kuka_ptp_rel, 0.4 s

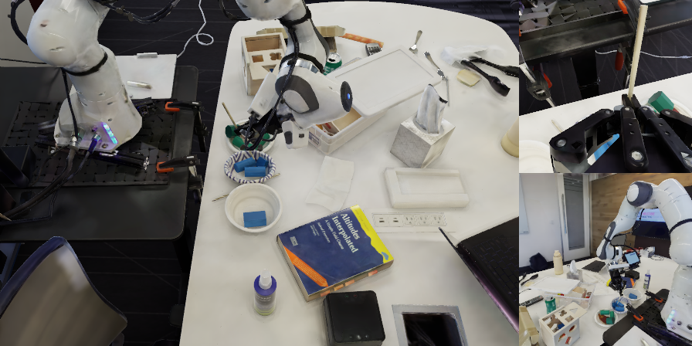R joints -9 39 2 -122 11 110 6, 327 8 159, -73 29 -62, 38 93 -1, 5. Camera 354 -813 1076, 2 59 -81, 100 -3 0

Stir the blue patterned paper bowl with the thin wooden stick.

PTP_REL {A1 -0.45, A2 -2.02, A3 -0.35, A4 -5.56, A5 0.15, A6 3.18, A7 -1.24}
GRIP(0.1)
